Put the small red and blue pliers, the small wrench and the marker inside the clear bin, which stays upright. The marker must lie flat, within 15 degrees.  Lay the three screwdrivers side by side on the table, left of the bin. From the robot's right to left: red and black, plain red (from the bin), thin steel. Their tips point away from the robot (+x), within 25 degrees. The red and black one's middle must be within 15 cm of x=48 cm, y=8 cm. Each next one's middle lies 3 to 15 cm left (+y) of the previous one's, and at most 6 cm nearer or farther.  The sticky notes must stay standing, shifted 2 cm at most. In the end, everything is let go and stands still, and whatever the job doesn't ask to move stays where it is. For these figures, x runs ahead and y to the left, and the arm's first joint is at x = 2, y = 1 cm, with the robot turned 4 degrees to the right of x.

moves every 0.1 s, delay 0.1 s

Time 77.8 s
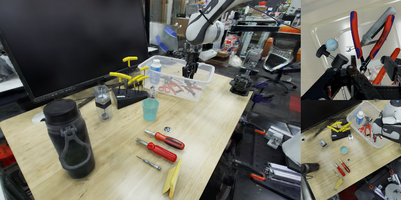C533 R562589447503600496430499428050e611456365

R518412483503499502500
R520419481503499501500
R520436482
R519449484502499499500
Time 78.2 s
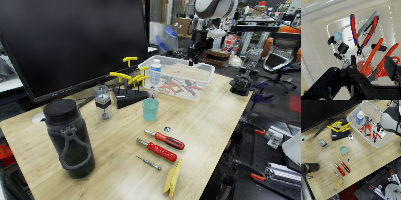C533 R564563445499600498431498428050e620447354

R515471488
R513487491
R511498493
R510503494501500497500
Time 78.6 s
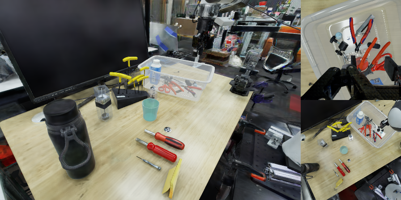C533 R566555443498600499431498428050e625444349

R509502496501500497500
R508501497501500497500
R506499497
R504498498
